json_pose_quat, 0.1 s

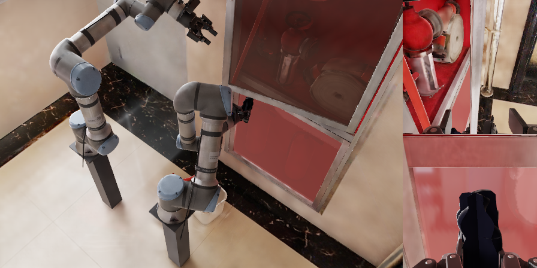R 629 -239 744, 96 0 -28, 0 -100 0, 36. L 530 -80 1177, 20 -86 -47, -97 -23 1, 66. Camera -538 -906 2253, 47 39 -79, 64 -77 0
{"right": {"position": [0.629, -0.239, 0.744], "rotation": [0.002, 0.798, -0.001, 0.602], "gripper": 0.036}, "left": {"position": [0.530, -0.080, 1.177], "rotation": [0.323, 0.674, -0.531, 0.400], "gripper": 0.066}}

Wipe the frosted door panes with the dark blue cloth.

{"right": {"position": [0.630, -0.239, 0.744], "gripper": 0.000}, "left": {"position": [0.529, -0.076, 1.181], "rotation": [0.321, 0.672, -0.532, 0.403]}}
